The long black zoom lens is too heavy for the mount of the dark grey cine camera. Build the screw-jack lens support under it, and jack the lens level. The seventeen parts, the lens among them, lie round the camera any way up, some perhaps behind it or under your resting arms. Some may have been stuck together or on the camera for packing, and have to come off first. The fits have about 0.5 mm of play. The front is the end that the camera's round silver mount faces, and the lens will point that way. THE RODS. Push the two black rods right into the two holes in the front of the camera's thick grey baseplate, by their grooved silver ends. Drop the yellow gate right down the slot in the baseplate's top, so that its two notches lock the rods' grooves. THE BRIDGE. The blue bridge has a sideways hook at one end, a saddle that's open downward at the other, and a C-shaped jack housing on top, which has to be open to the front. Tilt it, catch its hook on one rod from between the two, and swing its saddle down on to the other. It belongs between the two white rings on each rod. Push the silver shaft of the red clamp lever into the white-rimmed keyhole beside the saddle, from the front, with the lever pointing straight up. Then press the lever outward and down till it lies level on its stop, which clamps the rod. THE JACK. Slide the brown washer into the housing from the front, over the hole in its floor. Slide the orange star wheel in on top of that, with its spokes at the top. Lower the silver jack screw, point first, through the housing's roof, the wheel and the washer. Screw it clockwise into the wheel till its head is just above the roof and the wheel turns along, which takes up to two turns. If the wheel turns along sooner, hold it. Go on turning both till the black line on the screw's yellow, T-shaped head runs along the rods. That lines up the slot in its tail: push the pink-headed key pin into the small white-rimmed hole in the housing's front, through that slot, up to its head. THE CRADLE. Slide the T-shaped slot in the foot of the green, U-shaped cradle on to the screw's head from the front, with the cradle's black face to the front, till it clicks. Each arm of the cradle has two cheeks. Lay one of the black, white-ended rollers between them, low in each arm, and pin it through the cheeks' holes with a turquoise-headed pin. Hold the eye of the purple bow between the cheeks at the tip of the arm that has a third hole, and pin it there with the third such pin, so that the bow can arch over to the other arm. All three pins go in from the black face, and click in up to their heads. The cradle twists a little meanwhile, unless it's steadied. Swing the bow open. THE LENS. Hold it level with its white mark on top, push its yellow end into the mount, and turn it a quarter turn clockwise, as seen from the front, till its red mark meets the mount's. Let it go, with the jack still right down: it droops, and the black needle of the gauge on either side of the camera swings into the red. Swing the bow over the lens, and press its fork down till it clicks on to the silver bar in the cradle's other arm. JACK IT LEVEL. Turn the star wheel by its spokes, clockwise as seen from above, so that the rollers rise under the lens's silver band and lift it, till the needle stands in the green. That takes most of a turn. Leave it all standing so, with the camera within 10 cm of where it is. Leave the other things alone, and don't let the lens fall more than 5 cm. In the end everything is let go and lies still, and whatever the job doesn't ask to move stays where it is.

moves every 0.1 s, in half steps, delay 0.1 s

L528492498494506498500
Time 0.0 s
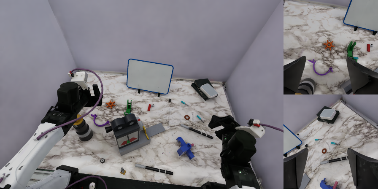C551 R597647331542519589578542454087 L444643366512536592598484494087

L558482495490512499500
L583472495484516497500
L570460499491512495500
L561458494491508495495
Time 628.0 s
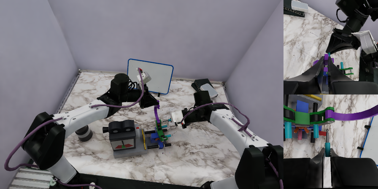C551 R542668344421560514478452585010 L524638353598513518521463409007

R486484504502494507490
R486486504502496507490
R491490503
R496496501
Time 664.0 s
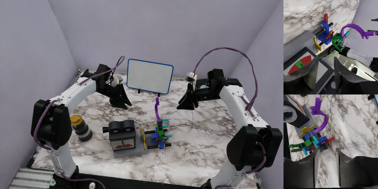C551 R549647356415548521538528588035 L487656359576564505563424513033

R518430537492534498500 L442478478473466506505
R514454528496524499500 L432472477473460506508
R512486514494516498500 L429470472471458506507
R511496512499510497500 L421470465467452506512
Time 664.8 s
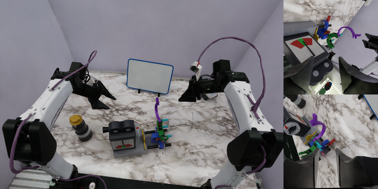C551 R551639359419551529550535579035 L465645354567571522553433552057

R507494513509502497500 L431486445462446501508
R503492509509502499500 L436490442460446500512
R500494506507500498500 L439492441461446498507
R499494502 L444494438461444498512
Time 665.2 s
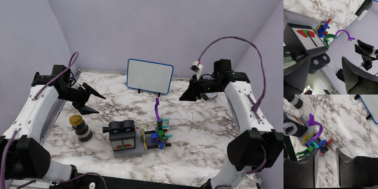C551 R552638361420551532552532580035 L455640347560574529538441571071

R499496497 L446500437461444496507
R497498497 L452506439461446496512
R497498497 L457512444461448492508
L459524458458452487508
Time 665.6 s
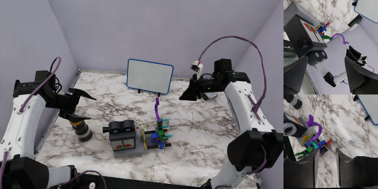C551 R552638361420551532552531580035 L447638339553577535518450585084

L459536470455454482500
L459546485453458475500
L459552496455462469500
L461556503456466461500
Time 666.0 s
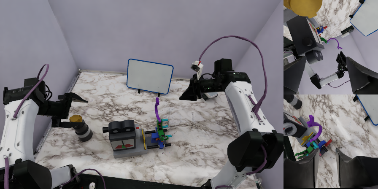C551 R552638361420551532552531580035 L439642337551580533496464593086

L464554508459468456500
L468548507462468453500
L471540506469468452500
L485524502477476461500
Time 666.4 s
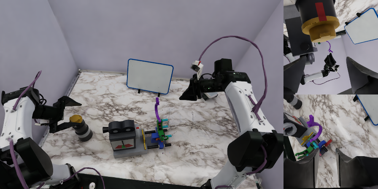C551 R552638361420551532552531580035 L432650339558576529477482595086

L488522498480478462500
L492518498482480465500
L490522497482480465500
L495518496484484472500
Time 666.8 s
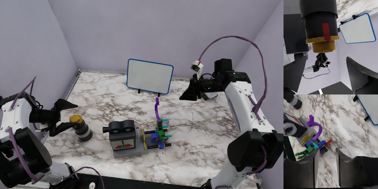C551 R552638361420551532552531580035 L428654340564571530466491594086

L503516497488488477500
L508514496491492482500
L506518495491492482500
L503520497493492483500
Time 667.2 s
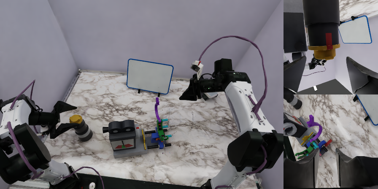C551 R552638361420551532552531580035 L428656339566569530464494593086

L503524499493492483500
L503524499492492485500
L504516499494494486500
L504510499493494487500
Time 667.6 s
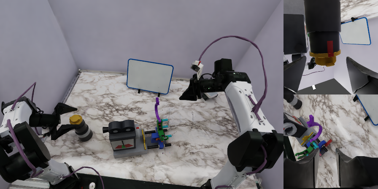C551 R552638361420551532552531580035 L427659339567568530463496593086

L504506499493494487500
L505506497493494487500
L505506497493494487500
L506504495493494487500
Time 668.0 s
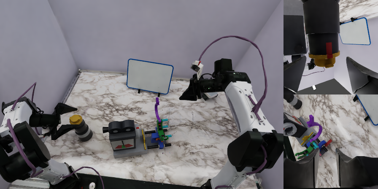C551 R552638361420551532552531580035 L427659339567568530463496593086

L505504497493494487500
L503500499495496490500
L503498499495496494500
hold
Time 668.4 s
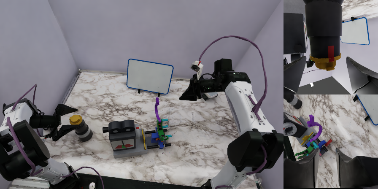C551 R552638361420551532552531580035 L427660339570565530461499592086

L503498497
L503498497
L503498497
L501498496
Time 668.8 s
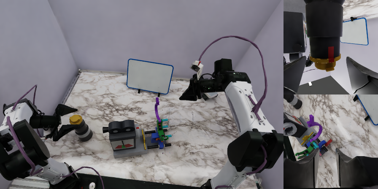C551 R552638361420551532552531580035 L428660339570565530460501592086

L501498496
hold
hold
hold
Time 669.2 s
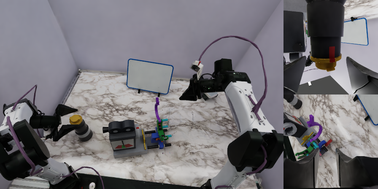C551 R552638361420551532552531580035 L428659339570565530460501592086

L496520499502506501500
L492542500502510501500
L489560501502512501500
L486570504501512503500
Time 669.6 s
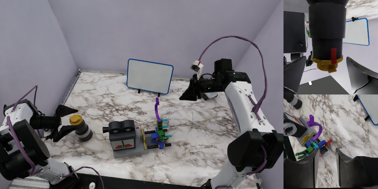C551 R552638361420551532552531580035 L428662338572564528461503592086

L488556505505510506500
L487550507506506508500
L488546505506506508500
L490548505504504508500
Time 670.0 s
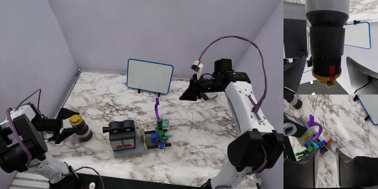C551 R552638361420551532552531580035 L428668338573563527463502593086

L490542505503504505500
L490538505503504505500
L490536505503504505500
L491536503503504505500
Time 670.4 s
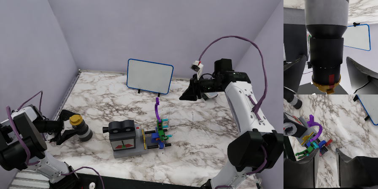C551 R552638361420551532552531580035 L427672339573563527464502593086

L492536504503504505500
L492536504503504505500
L492534504502504507500
L492528504501504504500
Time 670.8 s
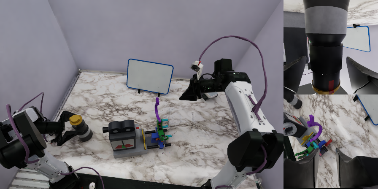C551 R552638361420551532552531580035 L427675339573563527464502593086

L493522502501504504500
L493520502
L493518502501504504500
L493518502501504504500
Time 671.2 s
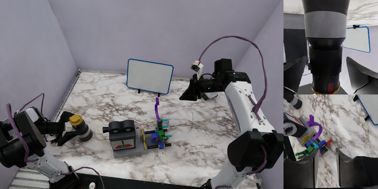C551 R552638361420551532552531580035 L427675339573563527464502593086

L493516502
L496510501
L497504501
hold
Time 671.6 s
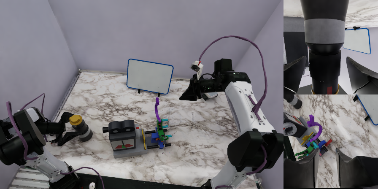C551 R552638361420551532552531580035 L426678339572564526465501594086

hold
hold
hold
L500498500500500500461
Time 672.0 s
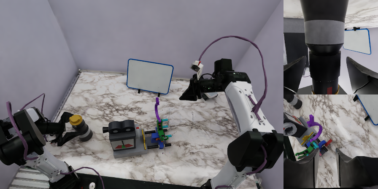C551 R552638361420551532552531580035 L426678339572565526465501594086

L500498500500500500461
L500498500500500500471
L499498502500498500487
L499498502500498500487
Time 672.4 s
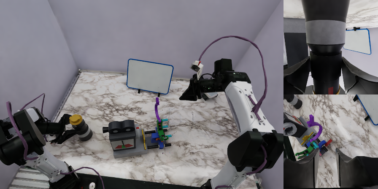C551 R552638361420551532552531580035 L426678339572565526465501594062

L499498502500498500487
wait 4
L499472502501500503490
L502446501503502503490
L503434503506510508490
L511426504508516509490
L520442504512528510490
L530462499513536512490
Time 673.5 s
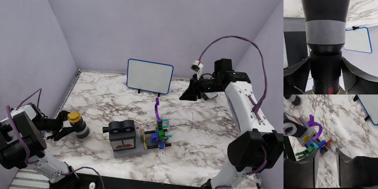C551 R552638361420551532552531580035 L425671341567570525470495595062

L532476499516542516490
L529482501517546518490
L524484503521548521490
L523486507521548521490
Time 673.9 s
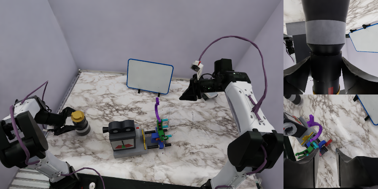C551 R552638361420551532552531580035 L428670341563576517491485599062

L521490507521548521490
L521492507519548521490
L520492508519550519490
L520492510519550519490
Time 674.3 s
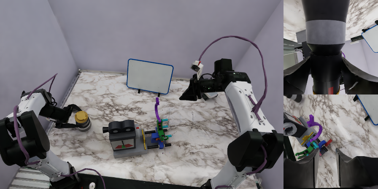C551 R552638361420551532552531580035 L431670343556582511516476596062

L519492512519550519490
L519492512521550521490
L519492514521550521490
L518492516521552521490
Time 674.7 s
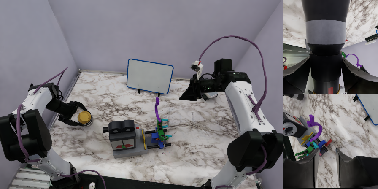C551 R552638361420551532552531580035 L434669345548587507540471587062

L517492518521552521490
L517492520523552522490
L517490520523552520490
L516488522523552520490
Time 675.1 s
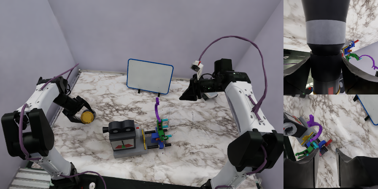C551 R552638361420551532552531580035 L437669348540592505562469572062

L517486526523552520490
L519486527524552522490
L521486527524552522490
L521484527524552522490
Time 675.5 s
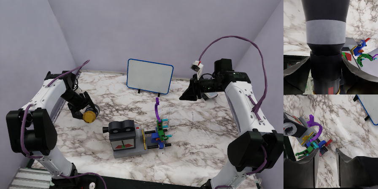C551 R552638361420551532552531580035 L441667351532595507580469552062

L521482532526552523490
L521482534526552523490
L523480534526552523490
L524478537526552523490
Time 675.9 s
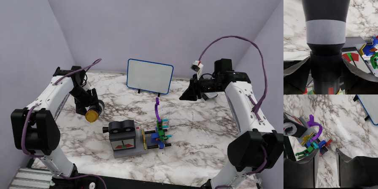C551 R552638361420551532552531580035 L445665354524596510592474528062

L526476537528552524490
L528474538528552524490
L532470539530552524490
L533468542530550524490
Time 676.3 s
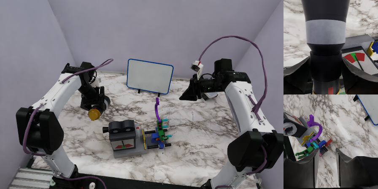C551 R552638361420551532552531580035 L450663357518597515598481503062

L535466542532550525490
L537464543532550525490
L539460544534550525490
L540458546534550525490
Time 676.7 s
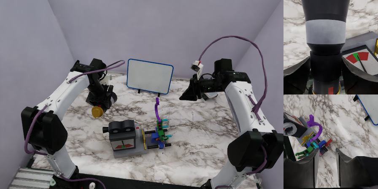C551 R552638361420551532552531580035 L457659360513597522597492479062

L544454545536550526490
L547452544536550526490
L549448543538548527490
L550446541538548525490
